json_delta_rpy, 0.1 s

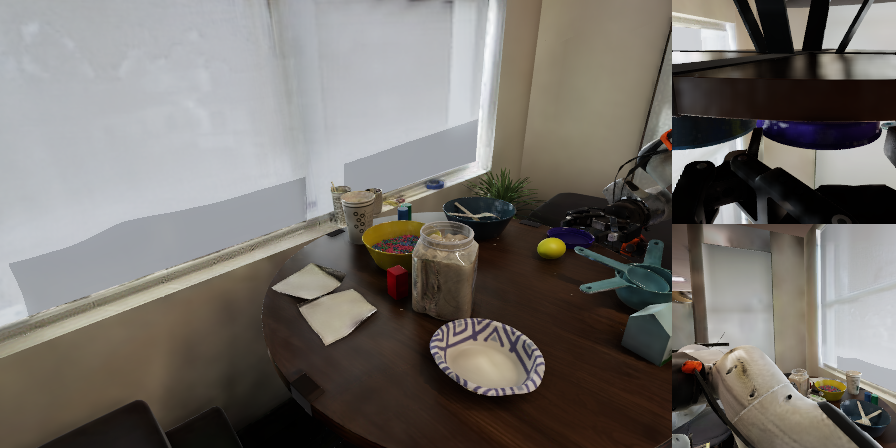R 470 -311 19, 43 90 -6, -90 43 0, 88. Camera 299 608 420, 68 -62 -39, -69 -71 -9

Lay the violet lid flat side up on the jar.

{"arm": {"position": {"x": 0.2, "y": 1.4, "z": -0.1}, "grip": 1.00}}
